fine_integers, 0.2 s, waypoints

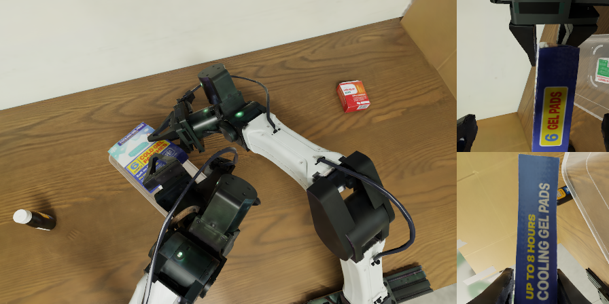R 442 76 193, -3 97 -25, -39 -24 -89, 27. L 346 60 251, 86 27 -43, -37 -26 -89, 85. Camera 154 -2 776, 35 -10 -93, -28 -96 0
44194,7561,19291,-17972,3480,3103,2677,34568,5984,25095,-17994,11438,-8670,8478

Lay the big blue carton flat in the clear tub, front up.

44676,7286,18886,-18090,3775,2848,0,34197,5287,24296,-17899,11534,-8500,8552
